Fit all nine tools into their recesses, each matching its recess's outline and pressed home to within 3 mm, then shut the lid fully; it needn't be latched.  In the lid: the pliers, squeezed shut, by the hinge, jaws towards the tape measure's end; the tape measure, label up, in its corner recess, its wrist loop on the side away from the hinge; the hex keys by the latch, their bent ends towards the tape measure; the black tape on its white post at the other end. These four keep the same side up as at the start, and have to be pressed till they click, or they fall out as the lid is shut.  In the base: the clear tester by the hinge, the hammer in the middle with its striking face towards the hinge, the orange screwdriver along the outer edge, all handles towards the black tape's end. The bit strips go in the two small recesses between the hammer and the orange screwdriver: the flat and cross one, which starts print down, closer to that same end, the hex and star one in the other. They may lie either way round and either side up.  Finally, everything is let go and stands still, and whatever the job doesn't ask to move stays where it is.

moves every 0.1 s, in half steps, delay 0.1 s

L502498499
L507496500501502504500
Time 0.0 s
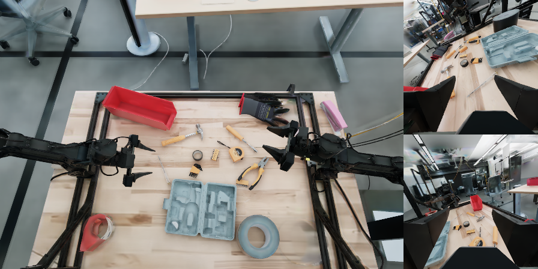C564 R550702344406495534532525592080 L451731334590544504487534407080

L516492498500502510500
L523490498500502517500
L532488497500504520500
L539488496500506524500
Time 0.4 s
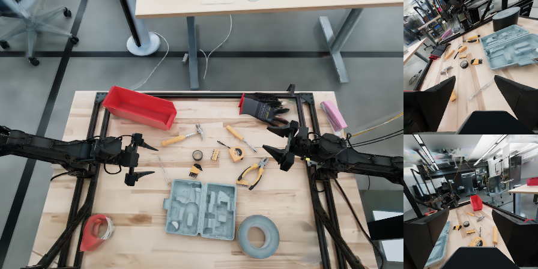C564 R550702344406495534532525592080 L454729334586551503483534407080

L547486493499508526500
L551488495499508530500
L554496496501508532500
L559500497499506533500
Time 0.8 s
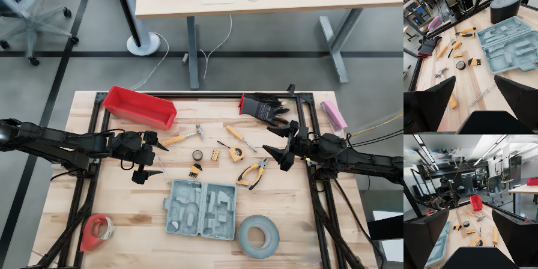C564 R550702344406495534532525592080 L464727333574567499472529408080

L561504496496508532500
L559512497496508535500
L558516498496508532500
L553522499496506532500
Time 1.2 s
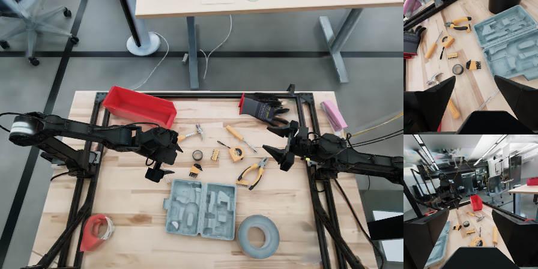C564 R550702344406495534532525592080 L475729332557582494462520410080

L548526498494506529500
L543526498494506526500
L536528499496506525500
L529528499495504524500
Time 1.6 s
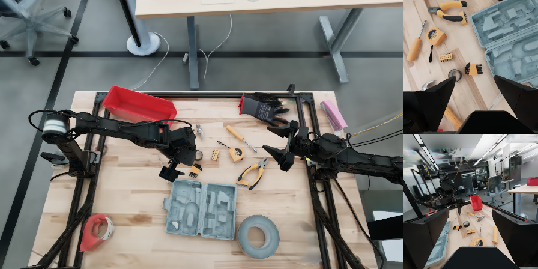C564 R550702344406495534532525592080 L485735332539592489456508411080

L523524498496502518500
L516518498497502512500
L508510501497502507500
L504502502
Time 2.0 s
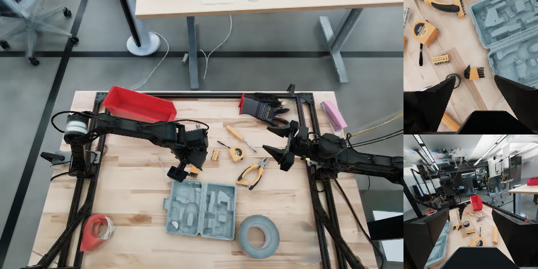C564 R550702344406495534532525592080 L489739332528595486453501411080

hold
hold
hold
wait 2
L502512499500498500490
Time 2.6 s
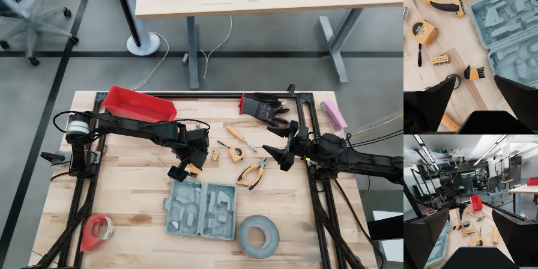C564 R550702344406495534532525592080 L489739332527595486453500412080

L503524498500496500490
L504530499500494500494
L504526499
L503526500
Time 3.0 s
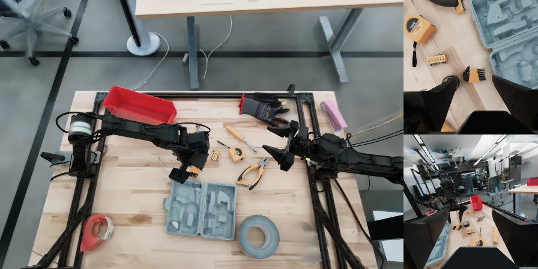C564 R550702344406495534532525592080 L489744331528595486455500411071

L502528499
L500530500
L501530502
L501520502
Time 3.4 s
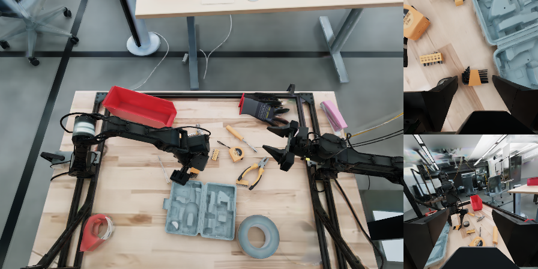C564 R550702344406495534532525592080 L490749331528595486455500411071

L501514502
L500512500
L500512500
L501508502
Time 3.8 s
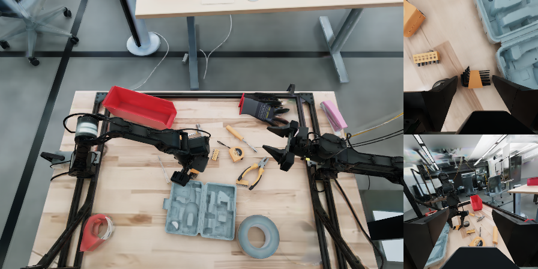C564 R550702344406495534532525592080 L490753331528595486455500411071

L501502502500498500476
L500502503501498502476
L501500502500500500485
L501500502500500500489
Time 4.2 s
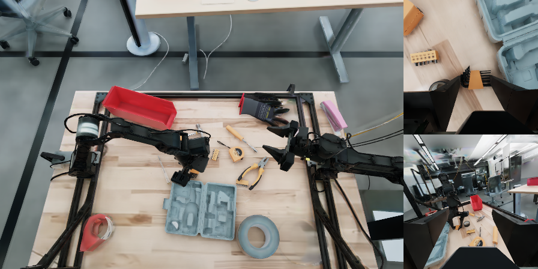C564 R550702344406495534532525592080 L490753331527595486456500410060

L500496500500500500489
L500490500500500500489
L498456501
L498420501
L500440500
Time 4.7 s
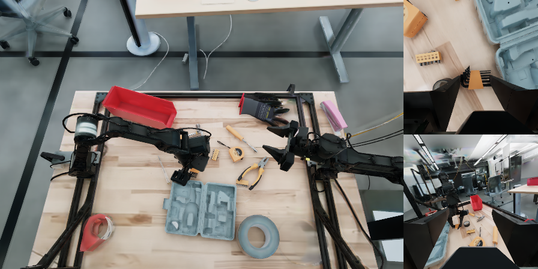C564 R550702344406495534532525592080 L490748331527595486456500410059

L499480498
hold
hold
hold
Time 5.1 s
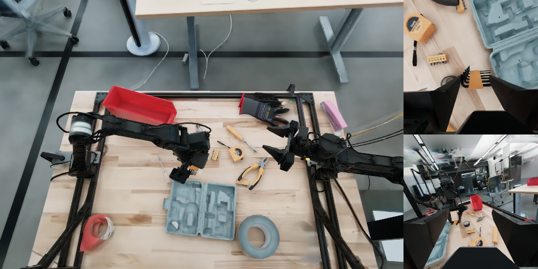C564 R550702344406495534532525592080 L489743331527595486456500410059

hold
L500500493500498500490
L494502475501494502490
L484504447500488503490
L475502424500484503490
L466504411500482503490
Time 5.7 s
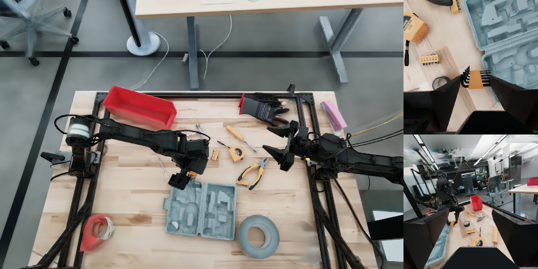C564 R550702344406495534532525592080 L488743324527596488460500408059

L459504406500478503490
L454502405500476500490
L450502410499478498490
L448504421499478498490
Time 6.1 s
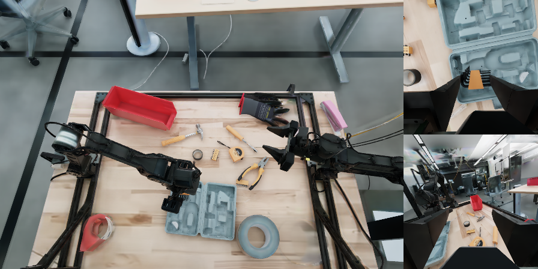C564 R550702344406495534532525592080 L479744305527596493474500404059

L454502437498482497490
L462502451498486497490
L477502472499492498490
L490502490
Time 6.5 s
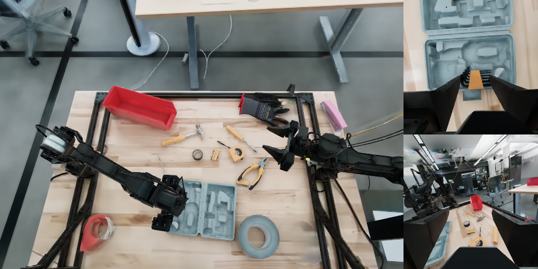C564 R550702344406495534532525592080 L471744294530595495485500401059

hold
hold
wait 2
L503510500
L507522500501500502490
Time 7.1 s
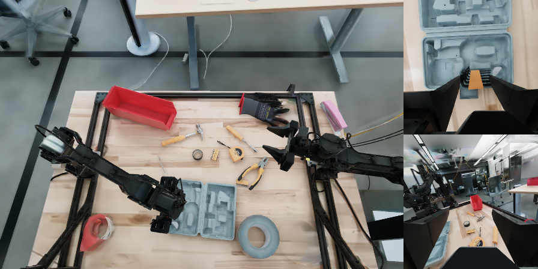C564 R550702344406495534532525592080 L471744293530595495486500401059

L504524499
L502522499
L502516499
L501514502
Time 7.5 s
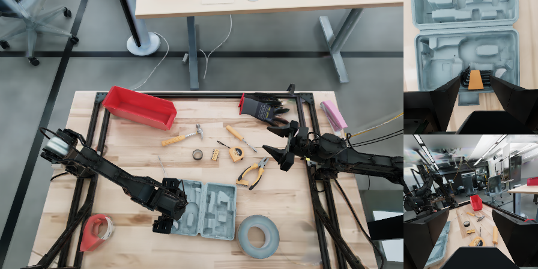C564 R550702344406495534532525592080 L471748293530595496486500401060

L497512500
L497512500
L497510500500500503514
L497510502500500503505
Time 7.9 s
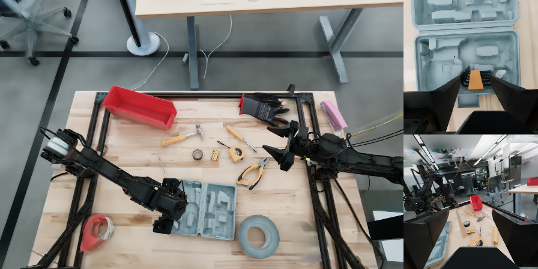C564 R550702344406495534532525592080 L472749293531595495486500401060

L498508501
hold
L498488501
L499474498
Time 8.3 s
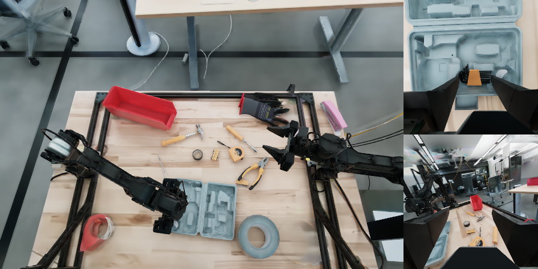C564 R550702344406495534532525592080 L471750293530595495485500401064

L503478500500500500460
L503488500500498500460
L503496500500500500461
L503498500500500500480
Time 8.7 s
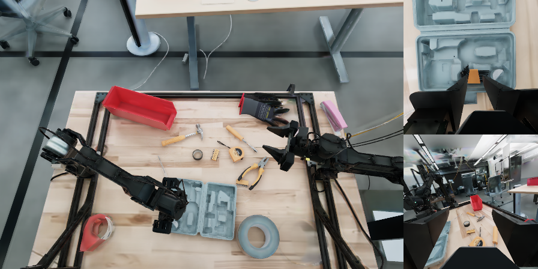C564 R550702344406495534532525592080 L472747293530595495486500401027

L504500502500500500491
hold
L501508502
L501514502
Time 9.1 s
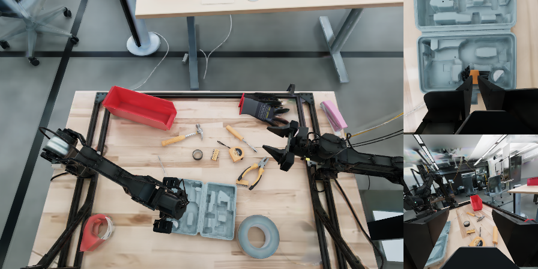C564 R550702344406495534532525592080 L472747293529595496486500401013

L502518499
L500518497
L499512498
L497508502
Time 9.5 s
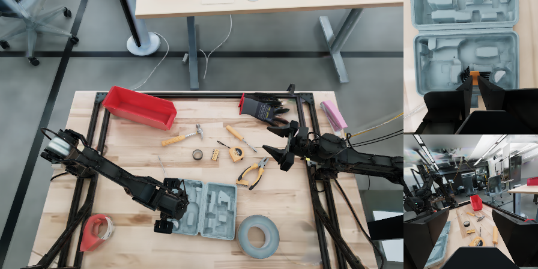C564 R550702344406495534532525592080 L473748293531595495486500401013

L497508502
L497494502
L494482502
L497466502501500502540
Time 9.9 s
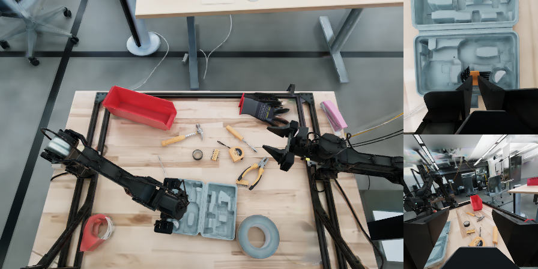C564 R550702344406495534532525592080 L472748293530595496486500401013

L500454500500500500540
L502468499499500498534
L499490498500500500515
L500500500500500500505
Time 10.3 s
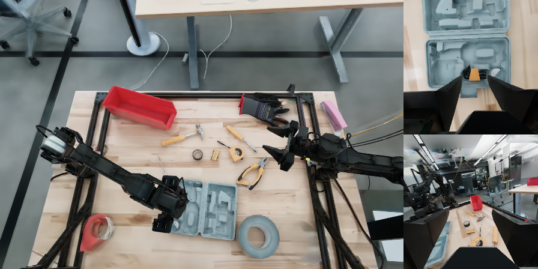C564 R550702344406495534532525592080 L472742293530595496486500401055

hold
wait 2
L500502500497502490507
L502504503495502479507
L502506503494500475500
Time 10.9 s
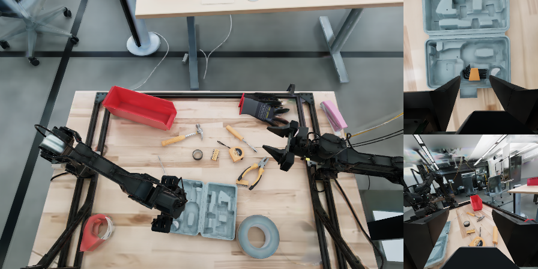C564 R550702344406495534532525592080 L472742293533594495486499401062

L503502500496502474500
L502512499498500484500
L501524502
L503522500
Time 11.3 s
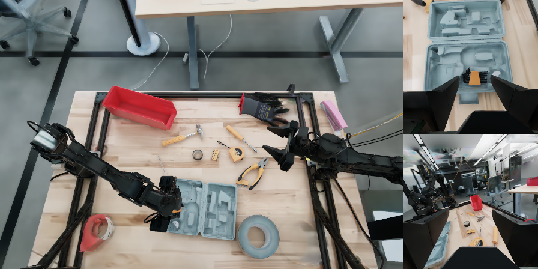C564 R550702344406495534532525592080 L473744293546588492485499401064

L500522500
L502520499
L500518500
L500516500
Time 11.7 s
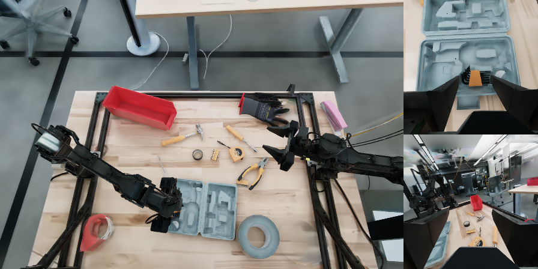C564 R550702344406495534532525592080 L473748293546588492485499401064

L500512500
L500508500
L501504502500500500483
L500504503500500500483
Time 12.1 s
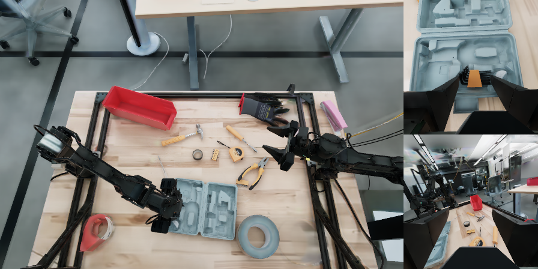C564 R550702344406495534532525592080 L473750293546588492484499401062

L500500500500500500488
L500500500500500500489
L501494502500500500489
L498492501
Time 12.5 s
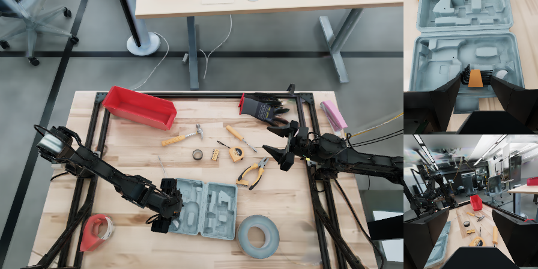C564 R550702344406495534532525592080 L473751293546588492485499401060

L500480500
L502472499
L500478500501500514490
L496488501504500529490
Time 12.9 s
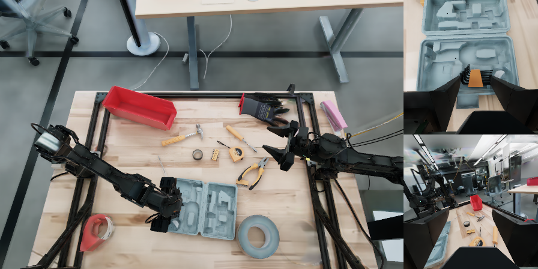C564 R550702344406495534532525592080 L473747293545589493485499401060

L496490501505500538490
L494494502508500539490
L500490500506498535490
L496492501507500537490
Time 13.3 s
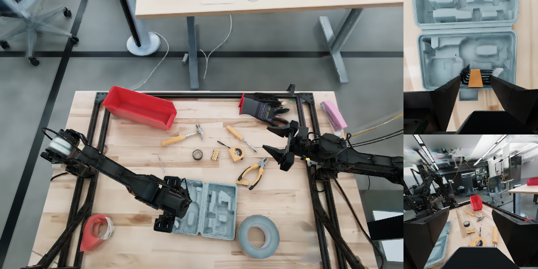C564 R550702344406495534532525592080 L472746294521598497486500401060

L496490501505500538490
L496490501504500536490
L496494501502500523490
L499496498500500507490
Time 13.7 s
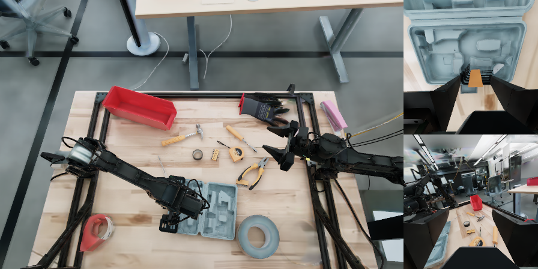C564 R550702344406495534532525592080 L470744294496600500486500401060

hold
hold
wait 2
L500506500502500499490
L500510500502500496490
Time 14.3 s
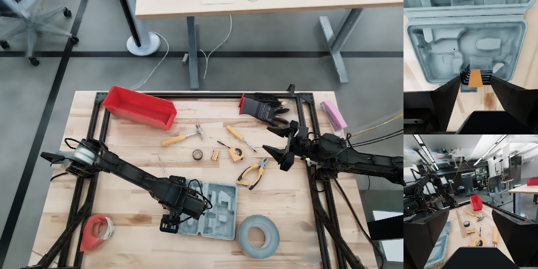C564 R550702344406495534532525592080 L470744294495600500486500401060

L500512500
L500510503502500496490
L500508500
L500506503
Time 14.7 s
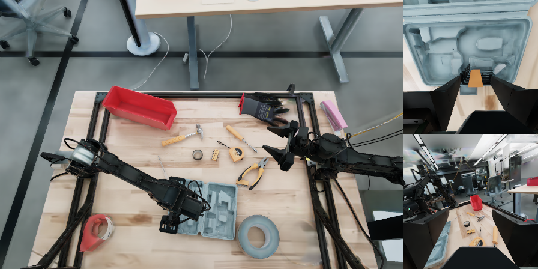C564 R550702344406495534532525592080 L470747294497600501486501401060

L500506500
L501508502
L500508500
L500510500
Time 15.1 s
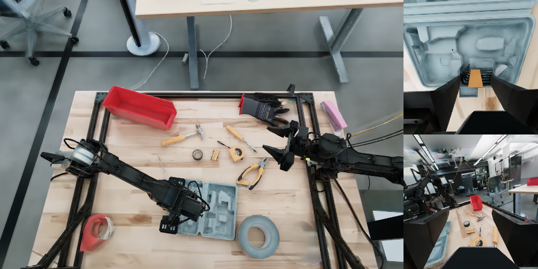C564 R550702344406495534532525592080 L470748294497600501486501401060

L500508500
L500508500
L500508500
L500508500
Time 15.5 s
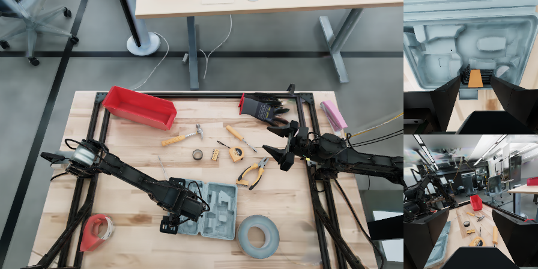C564 R550702344406495534532525592080 L470749294497600501486501401060

L501508502
L501508502
L500506500
L500504500
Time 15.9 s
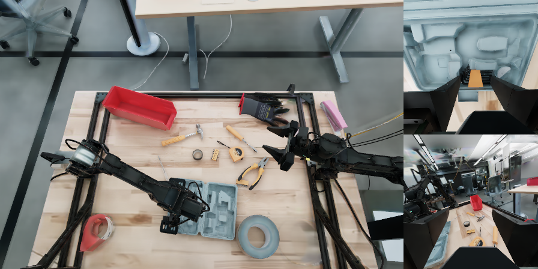C564 R550702344406495534532525592080 L470750294498600501486501401060

L498504501
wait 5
L500502500500500500514
L502502499500500500505
hold
hold
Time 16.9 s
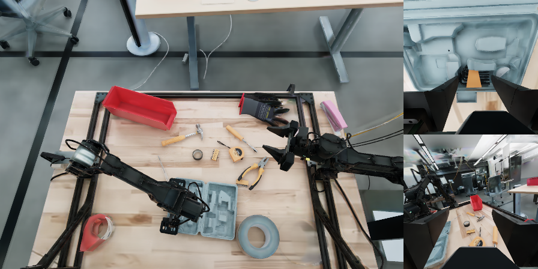C564 R550702344406495534532525592080 L470751294498600501485501401066

L500486500
L500474500
L501478502500498500460
L503486500502500499460
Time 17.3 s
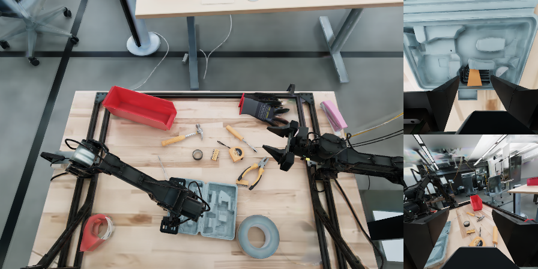C564 R550702344406495534532525592080 L470748294497600502486501401058

L501494502500500500461
L503496500500500500480
L503498500500500500491
L503500500
